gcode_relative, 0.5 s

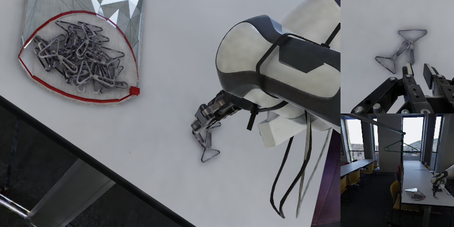R 607 -304 39, -2 2 -100, -36 93 3, 23. Camera 302 210 696, 38 -52 -76, -22 -85 47

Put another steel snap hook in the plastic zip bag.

G91 G1 X0.0 Y0.7 Z-13.0 A-0.2 B-0.1 C0.2 S23.0
